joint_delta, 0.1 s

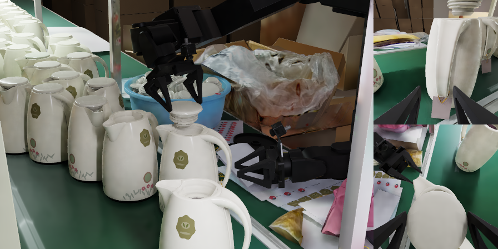R joints -66 17 60 -58 -72 68 64, 503 -8 267, -12 62 -78, 98 20 1, 84. L joints -7 -10 -16 98 8 -7 -3, 408 94 123, 91 -41 -8, -41 -91 1, 44. Camera 1036 1059 664, -42 -83 -35, -89 45 0

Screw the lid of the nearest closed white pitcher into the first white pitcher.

R503490500500496504498460 L521507493481496496497502
